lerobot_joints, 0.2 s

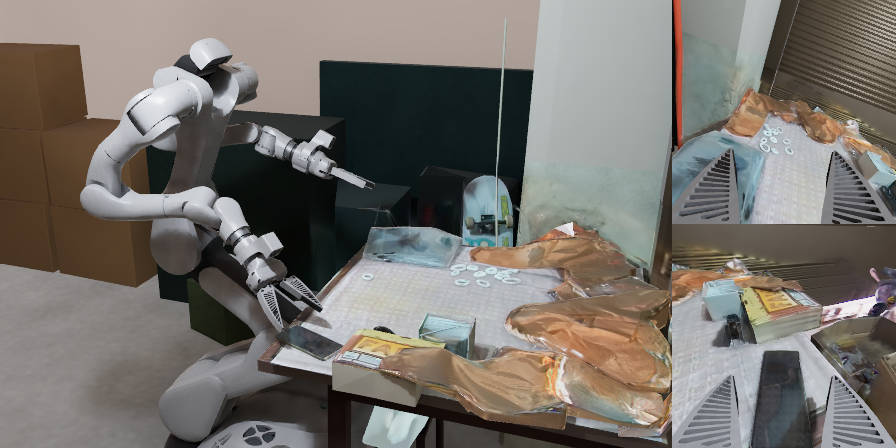R joints -120 -1 -9 -147 15 -37 -37, 373 -280 62, 75 -32 -58, -39 -92 -1, 119. L joints 140 -17 -8 -168 -16 30 -12, 366 252 243, 95 -1 -32, 9 -95 31, 119. Camera 976 -1663 851, -33 88 -34, 94 35 0
{"right_j1.pos": -120.5, "right_j2.pos": -1.4, "right_j3.pos": -8.7, "right_j4.pos": -147.3, "right_j5.pos": 15.3, "right_j6.pos": -36.7, "right_j7.pos": -37.2, "right_grip.pos": 99, "left_j1.pos": 140.3, "left_j2.pos": -17.1, "left_j3.pos": -8.4, "left_j4.pos": -168.4, "left_j5.pos": -16.2, "left_j6.pos": 30.3, "left_j7.pos": -11.8, "left_grip.pos": 99}

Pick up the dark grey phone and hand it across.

{"right_j1.pos": -119.2, "right_j2.pos": -1.7, "right_j3.pos": -9.8, "right_j4.pos": -145.8, "right_j5.pos": 15.3, "right_j6.pos": -36.8, "right_j7.pos": -38.9, "right_grip.pos": 99, "left_j1.pos": 140.3, "left_j2.pos": -17.1, "left_j3.pos": -8.4, "left_j4.pos": -168.4, "left_j5.pos": -16.2, "left_j6.pos": 30.3, "left_j7.pos": -11.8, "left_grip.pos": 99}
